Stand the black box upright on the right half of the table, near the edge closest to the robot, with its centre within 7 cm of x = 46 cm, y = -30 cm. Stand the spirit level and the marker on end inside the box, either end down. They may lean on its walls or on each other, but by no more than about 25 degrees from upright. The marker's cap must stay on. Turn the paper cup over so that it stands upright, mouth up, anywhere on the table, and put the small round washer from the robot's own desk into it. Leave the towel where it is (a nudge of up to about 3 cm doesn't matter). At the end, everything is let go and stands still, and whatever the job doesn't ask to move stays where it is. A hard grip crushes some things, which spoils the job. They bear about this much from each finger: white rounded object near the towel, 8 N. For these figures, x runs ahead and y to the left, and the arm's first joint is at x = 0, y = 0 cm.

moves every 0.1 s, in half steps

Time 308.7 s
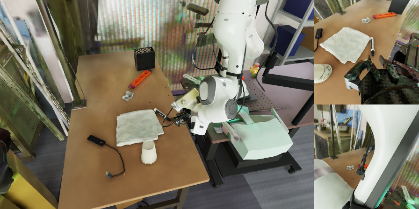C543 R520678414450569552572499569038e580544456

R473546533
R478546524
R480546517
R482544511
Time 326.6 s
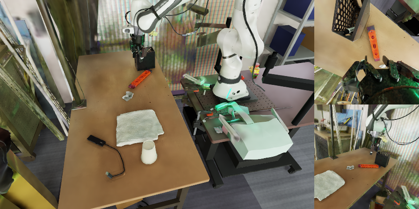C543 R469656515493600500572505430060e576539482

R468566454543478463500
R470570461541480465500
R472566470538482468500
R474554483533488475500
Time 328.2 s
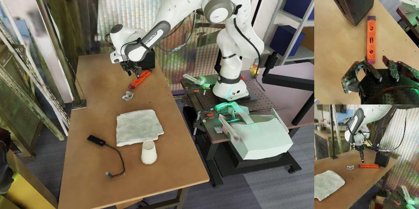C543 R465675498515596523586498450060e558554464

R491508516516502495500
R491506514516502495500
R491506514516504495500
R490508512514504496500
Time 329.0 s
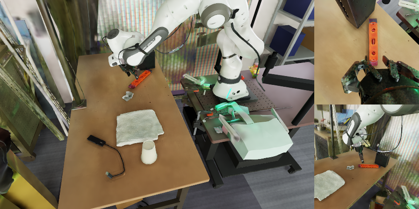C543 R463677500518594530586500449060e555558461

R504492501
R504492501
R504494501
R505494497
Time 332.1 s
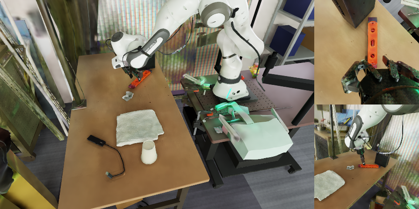C543 R466682502517594530587500450060e555558462

R498540518
R496532513
R496530511
R494528511
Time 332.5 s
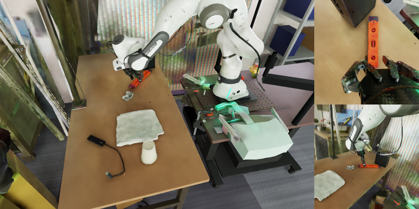C543 R467686503517594530587500450060e554559462

R494530511
R496530511
R496530511
R495526509
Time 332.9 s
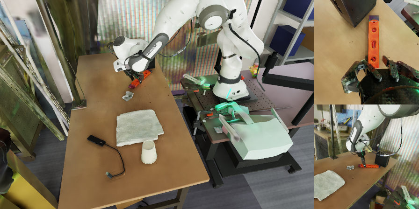C543 R467688504517594531587500450060e553560462

R494520506
R494516505
R492514504
R492514504
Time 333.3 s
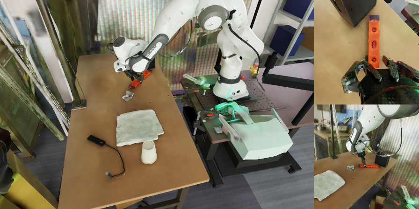C543 R468689504517594531587500450060e552560462

R492514504
R493510502
R491506501
R490500499
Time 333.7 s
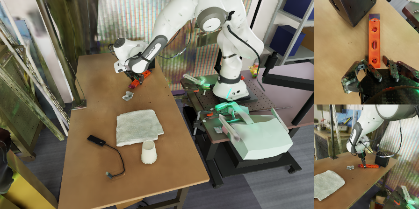C543 R467691505517594530586500449060e551561462

R490498497
R494496498
hold
R504498499
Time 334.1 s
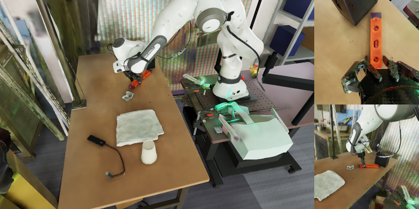C543 R466690505517594530586501450060e551562461

R506498500
R506500500
R506500500
R504498499
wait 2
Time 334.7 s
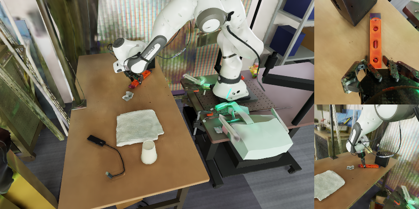C543 R467690505517594530586500449060e551562462

hold
hold
R501498498500498500460
R500498500500498500460
R500498500500500500460
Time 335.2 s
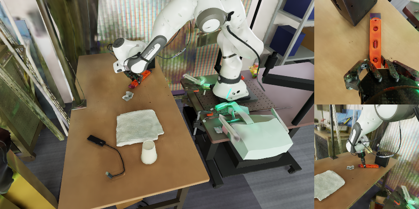C543 R467690505518594530586500450042e551562462

R500498500500500500460
R500498500500500500460
R500498500500500500460
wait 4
R505464491493498502490
R511430485486496504490
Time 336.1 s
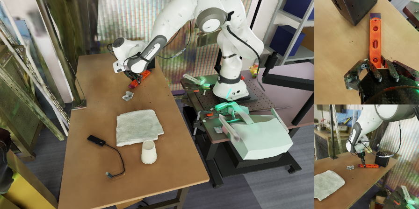C543 R466689504517594529587500450041e552560463

R520386477475492507490
R531354476468490509490
R543336482459488510490
R554332488455486511490
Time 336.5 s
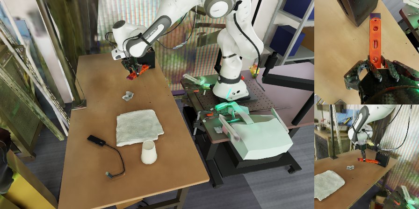C543 R466670501512598516589496455041e561550471

R559338498452484512490
R560346502450484511490
R556360509448484513490
R551372512446484512490
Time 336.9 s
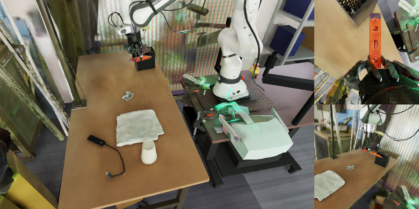C543 R472645504507599492593491464041e577538485

R543386522448484513490
R538396531448484513490
R528404543450484513490
R522410551450484513490
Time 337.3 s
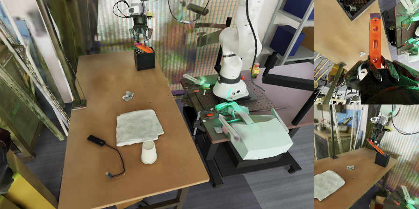C543 R478627510502594465596489476041e586535493

R515420559452486512490
R508430566455486511490
R502450574459488510490
R493468580462488509490
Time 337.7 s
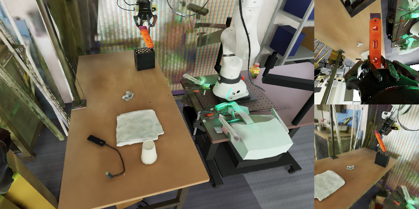C543 R484613519499581441599492486041e583536497

R488484584465488506490
R486492590467486504490
R482502595467486504490
R482506597467486504490
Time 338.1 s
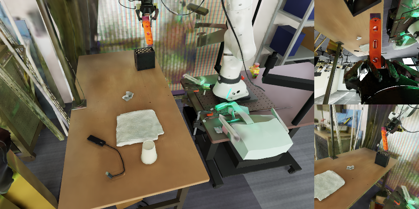C543 R486608531499567426600496494041e570543503

R481516593470488503490
R482522584474488502490
R482524570479490500490
R482522557484490499490
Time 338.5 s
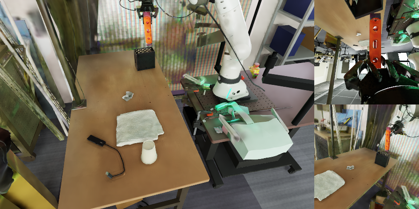C543 R486608543501555416600498500041e559554515

R482518545488492498490
R482516536490494499490
R484516531492494499490
R486516525494496498490
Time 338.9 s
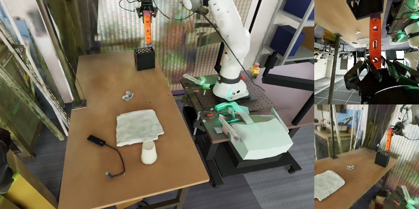C543 R485608548503549413600500503041e556561523

R486516523494496498490
R487518521494498498490
R487518521494498498490
R487520521494498498490
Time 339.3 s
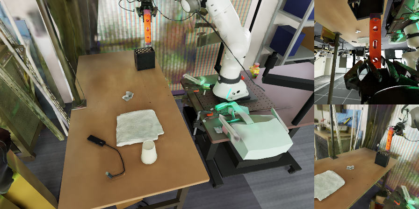C543 R486608551504547412600501505041e555565527

R487520515
R487520508
R486518504
R485516500
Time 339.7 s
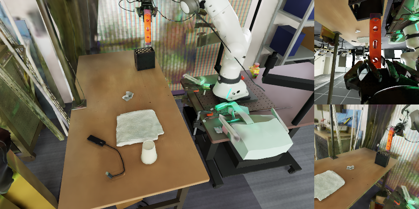C543 R486608553505546411600502506041e555568529

R485516500
R487516500
R489516501499502496490
R491512501499502496490
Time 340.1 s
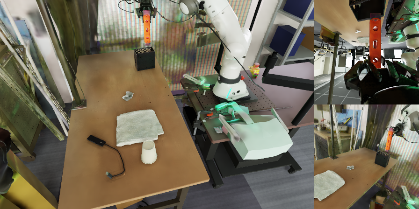C543 R485609553505546411600502506041e554569530

R496506501
hold
R500496500
R502494501
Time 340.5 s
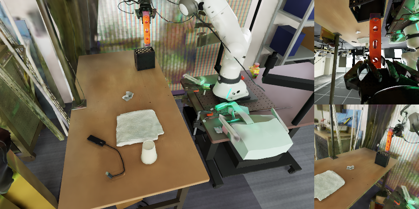C543 R484611553505546411600500506041e554570530

R502496501
R503496499
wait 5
R501522498
R501548498
R501572498
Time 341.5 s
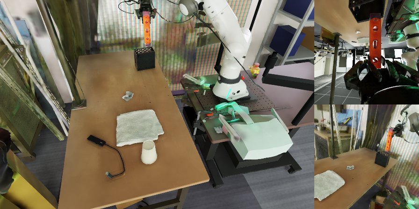C543 R484612553505545411600500505041e554570530

R499596497
R499608496
R502612494
R504610495
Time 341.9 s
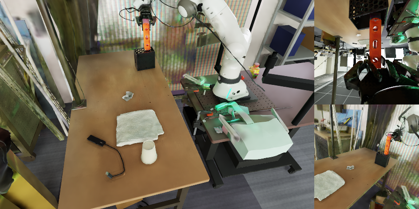C543 R483622553504544410600500504041e552572530

R506604495
R507580498
R507572498506496500490
R509566499506496500490
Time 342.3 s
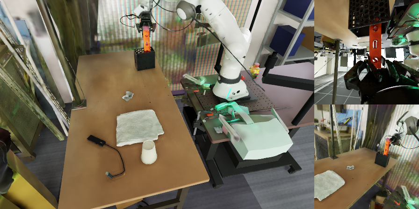C543 R483633553503543410600500504041e550575530

R509564499506496502490
R509554499506496502490
R509552499506496502490
R509548499506496500490
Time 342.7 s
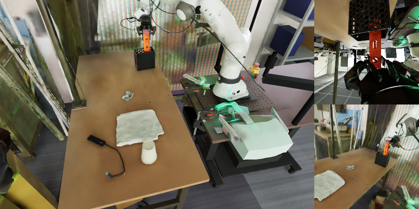C543 R483638553503543410600500503041e549576530

R509546499506496500490
R509544499506494500490
R509546499506494502490
R509546499508494502490e500498500
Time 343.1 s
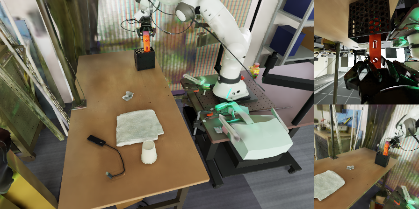C543 R483641553503543410600499503041e549577530

R509546499508494502490e502498501
R511538499506496502490
R512526502504496501490
R513520504
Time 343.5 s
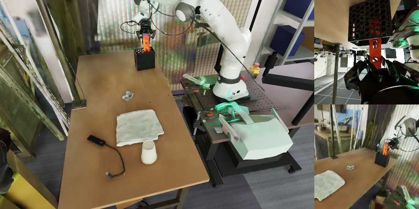C543 R482644552504544410600499503041e549577531

R513518504506496502490
R511518504506496502490
R512518502506496502490
R508514501
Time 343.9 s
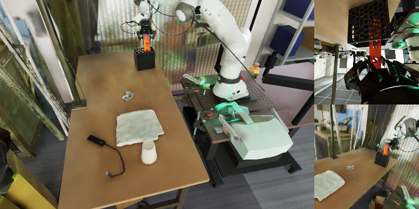C543 R483646553505545411600499505041e549577531

R506506500
R504500499
R503496499
R501494498
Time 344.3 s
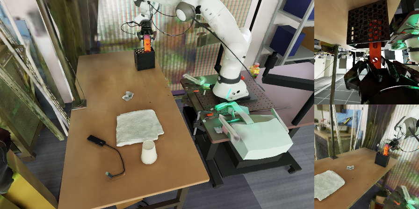C543 R484647553505546411600500505041e549577530

R500496500
hold
hold
hold
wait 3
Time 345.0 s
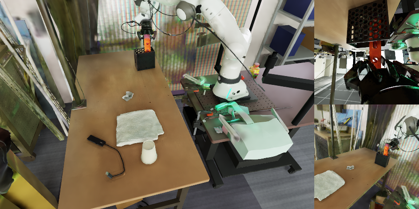C543 R484646553504546411600500505041e549576530

R500502500500500500521
R500502500500500500521
R500502500500500500521
R500502500500500500513
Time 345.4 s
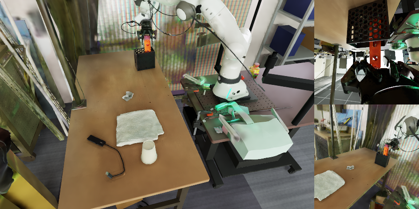C543 R484646553504546411600500505062e549576530

hold
hold
hold
hold
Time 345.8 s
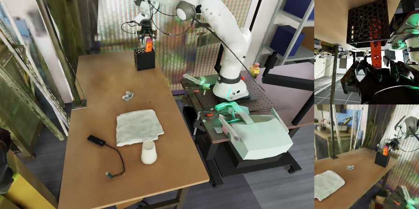C543 R484646553504546411600500505062e549576530

hold
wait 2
R498466512
R497430522
R498384527
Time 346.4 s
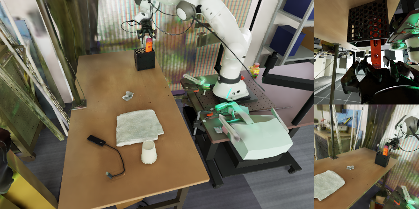C543 R484645553504546411600500505062e550576530

R497346529
R496340513499502496500
R492350498500504494500
R491402462502510482500
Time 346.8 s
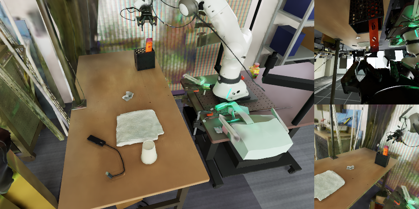C543 R485623556504548412600499504062e554571531

R490448432502516473500
R490484407503522465500e520418424
R495506391506526462500e526410412
R501510385508528461500
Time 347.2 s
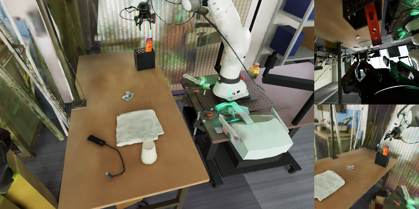C543 R482620548504550413599486496062e555564525

R508506383508528461500
R511502386508528461500
R513502393508530461500
R514504397508530461514
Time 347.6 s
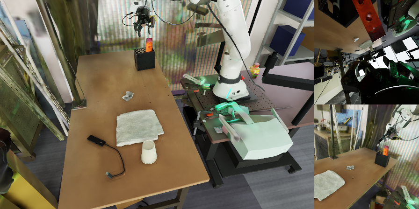C543 R481622529504553416592465482062e560552512

R513506401510530461514
R513506401510530461514
R510504402510528461500
R510504402512528462500
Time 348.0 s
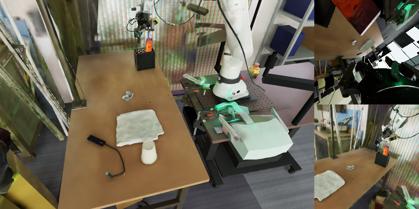C543 R481625514504557418581450469076e566545504

R509504406512528462500
R508506408512530464500
R508506408512530464500
R508506410512530464500
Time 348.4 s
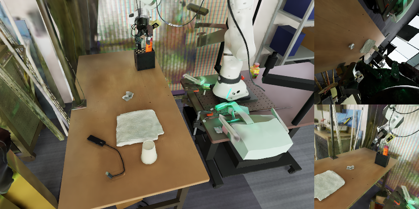C543 R481628500505561421565438456076e572541498

R506506409512528464500
R504506409512528464500
R502506408512528464500
R501508410512528462500
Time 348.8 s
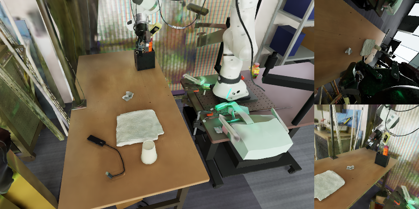C543 R482631485508564424547430446076e576539494

R501508412512528462500
R500508414512530464500
R498508413512530464500
R498508413512530464500
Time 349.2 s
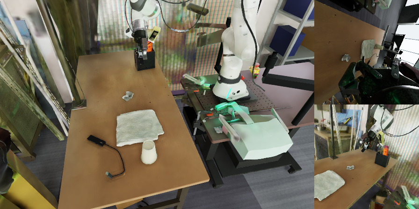C543 R482635473511567426528427438076e578538491

R496508413510530463500
R494510412509530465500
R492510412509530465500
R489510410509530465500
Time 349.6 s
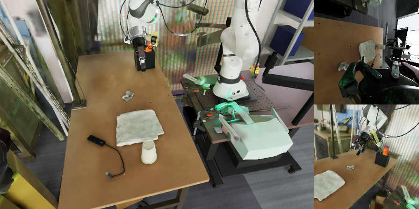C543 R483639457516569430504428430076e578538488

R487512410507532464500
R483514409507532464500
R479518407507532464500
R475524406507532464500
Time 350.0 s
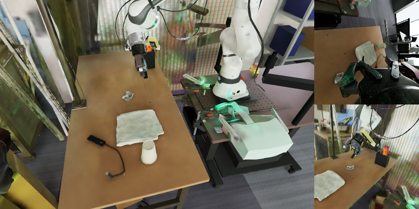C543 R484642444520570432483434427076e577538484

R473526405507532464500
R472528405507532464500
R467526406507532464500
R463526404507530464500
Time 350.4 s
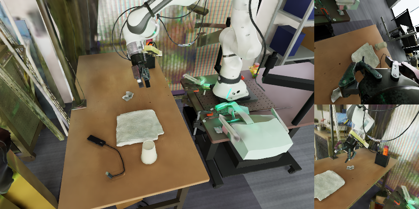C543 R485647430524570433463443427076e574540480

R459526403507530464500
R460526401508530463500
R458528401508530463500
R459530399507530464500e443542463
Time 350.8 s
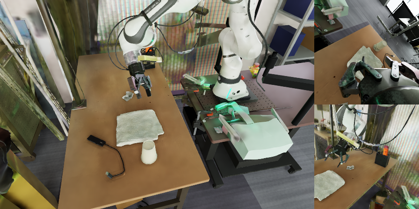C543 R485651417528569434445455430076e569543474

R459530399507530464500e443544463
R461530399507530464500
R460528401505532464500
R459528403505532464500
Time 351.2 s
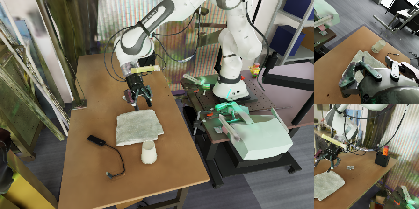C543 R485656405532568434432468434076e564547470

R461530399506532462500
R462528402505528464500
R462526408506526468500
R462520421504522474500
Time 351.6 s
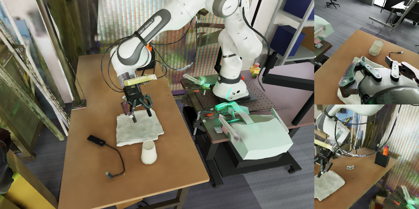C543 R484661391536566433419486443076e558553464

R464514434503520478500
R466510443500518481500
R468506450499516485500
R470504457498514487500
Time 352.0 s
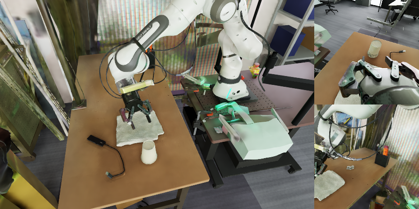C543 R483664385537564433415493447076e556557461

R472502462499512489500
R472500464499512489500
R472500464497512489500
R472500462497512489500
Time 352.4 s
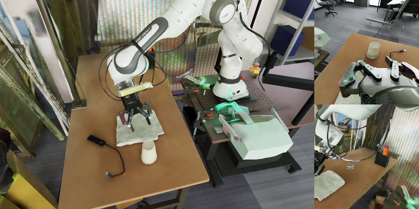C543 R483665383537564433414497449076e555558460

R474502464497512489500
R474500469499510491500
R475498473498508493500
R476494478497508495500
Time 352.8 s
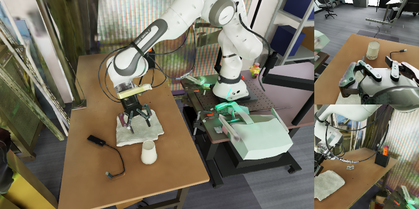C543 R483666381538564433413499451076e554560459

R475494479495506494500
R476494482495506494500
R476494482495506494500
R480496485497506497500
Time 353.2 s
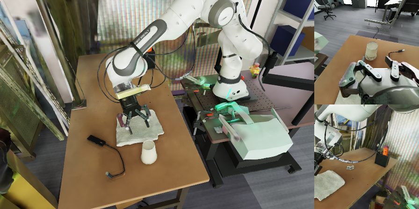C543 R481665379537563431412500453076e554560459

R486498491
R495498496
hold
R501496503
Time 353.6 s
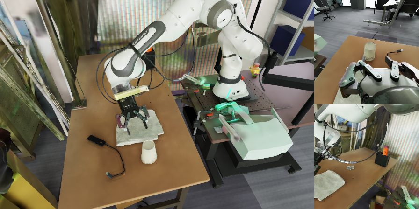C543 R479665378536562430411500454076e553562458

R501496504
R501498503
hold
hold
R504498501
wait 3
